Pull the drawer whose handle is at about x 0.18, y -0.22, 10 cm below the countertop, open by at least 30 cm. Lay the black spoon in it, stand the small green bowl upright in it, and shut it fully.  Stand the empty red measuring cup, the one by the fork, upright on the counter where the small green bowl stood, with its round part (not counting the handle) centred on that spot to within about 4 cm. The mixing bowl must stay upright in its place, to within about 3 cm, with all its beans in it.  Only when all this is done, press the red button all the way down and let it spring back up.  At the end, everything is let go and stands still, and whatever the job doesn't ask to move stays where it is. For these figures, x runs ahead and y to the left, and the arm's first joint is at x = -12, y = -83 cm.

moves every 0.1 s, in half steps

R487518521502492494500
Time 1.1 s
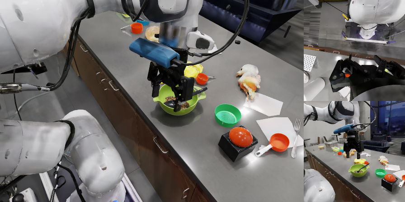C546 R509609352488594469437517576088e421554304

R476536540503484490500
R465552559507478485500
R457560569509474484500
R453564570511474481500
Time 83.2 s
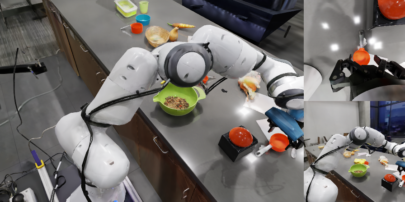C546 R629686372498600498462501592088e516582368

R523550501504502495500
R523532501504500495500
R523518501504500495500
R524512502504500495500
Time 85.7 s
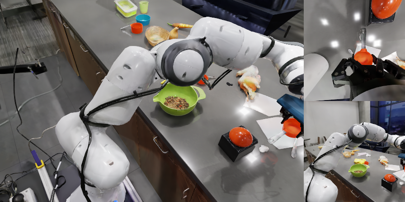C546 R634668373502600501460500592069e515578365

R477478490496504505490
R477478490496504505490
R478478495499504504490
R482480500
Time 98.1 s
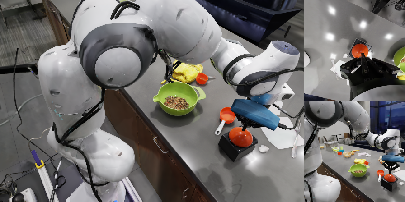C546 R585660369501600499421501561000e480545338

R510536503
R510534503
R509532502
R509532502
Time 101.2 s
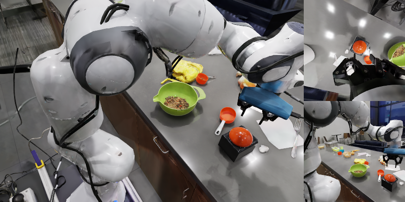C546 R588646370501600503420499560065e477544333

R491486495493504502528
R491486495493504502519
R494486498496502502509
R496486499
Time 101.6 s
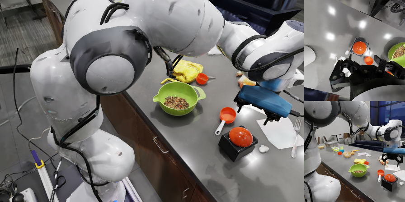C546 R587645369501600500421500561088e477544333

R497490500
R498494499
hold
hold
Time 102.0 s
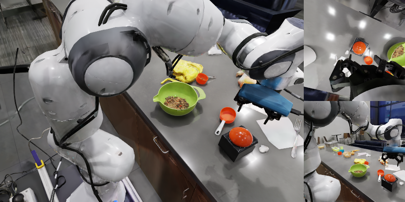C546 R587644369500600500421500561088e477544332

hold
hold
hold
hold
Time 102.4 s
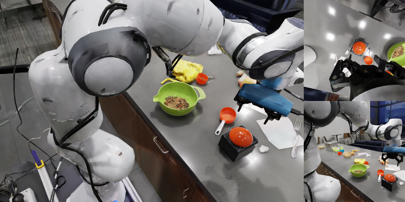C546 R587644369500600500421500561088e477544332

hold
hold
hold
hold
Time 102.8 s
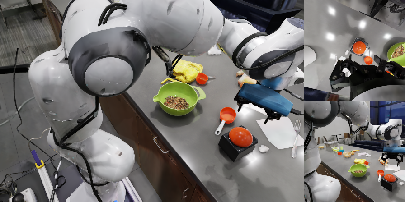C546 R587644369500600500421500561088e477544332

hold
hold
hold
hold
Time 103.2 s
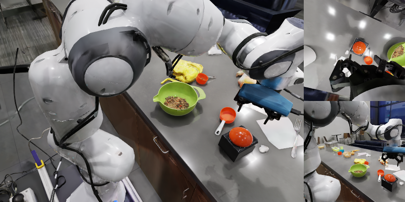C546 R587644369500600500421500561088e477544332

done
